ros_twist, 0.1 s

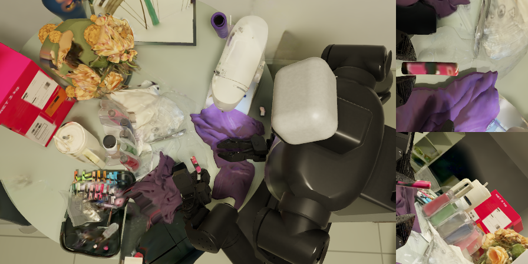R 231 19 151, 89 46 -1, 36 -71 -60, 41. L 267 117 123, 24 -63 -74, -72 -62 30, 18. Camera 192 287 1258, 12 -26 -96, -90 -43 0

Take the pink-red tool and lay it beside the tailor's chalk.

right_twist: {linear: {x: 0.016, y: 0.026, z: 0.002}, angular: {x: 0.03, y: -0.03, z: 0.02}}
right_gripper: {position: 0.039}
left_twist: {linear: {x: -0.022, y: -0.043, z: 0.001}, angular: {x: -0.10, y: 0.02, z: 0.13}}
left_gripper: {position: 0.005}
